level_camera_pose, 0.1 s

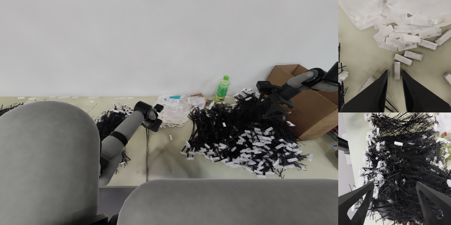R 396 413 413, -37 93 5, 13 0 99, 79. L -79 632 485, 16 93 32, 89 1 -46, 26. Base. Camera 645, 0 72 69, 100 0 0
R599603353463593505513500599079 L480658371516593532589501454026 B500500500

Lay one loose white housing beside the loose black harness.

R599603353463593505513500599080 L481658371517593532589500454014
